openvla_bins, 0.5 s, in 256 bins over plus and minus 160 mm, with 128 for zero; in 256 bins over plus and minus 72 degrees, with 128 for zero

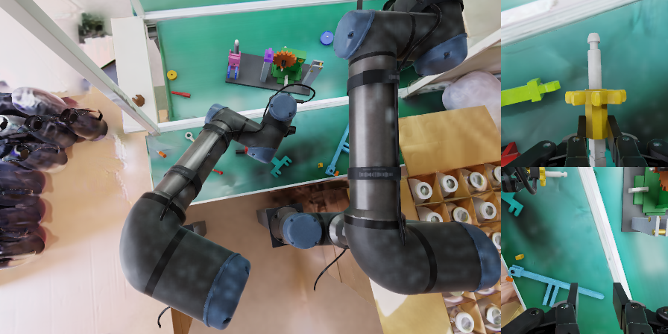R 313 -291 695, -10 15 98, 13 -98 16, 33. L 105 -137 929, 5 8 100, 99 12 -6, 20. Camera 994, 8 -15 -99

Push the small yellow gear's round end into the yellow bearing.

128 128 128 128 128 128 97 177 22 140 138 149 122 0
